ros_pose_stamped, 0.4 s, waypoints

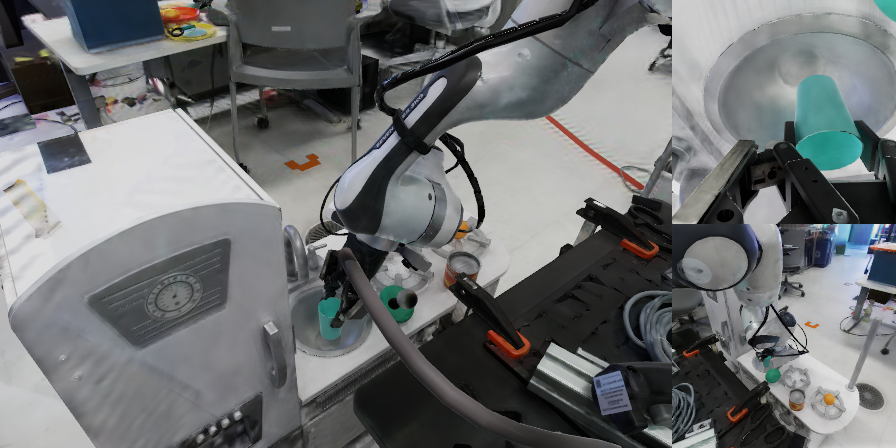R 578 183 29, 3 46 -89, -99 12 3, 48. Camera 124 463 685, 65 -41 -64, -54 -84 0
pose: {position: {x: 0.5780, y: 0.1827, z: 0.0286}, orientation: {x: -0.643, y: 0.728, z: 0.167, w: 0.168}}
gripper: {position: 0.0479}

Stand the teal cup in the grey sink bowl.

pose: {position: {x: 0.5867, y: 0.1824, z: -0.0052}, orientation: {x: -0.643, y: 0.730, z: 0.154, w: 0.173}}
gripper: {position: 0.0086}
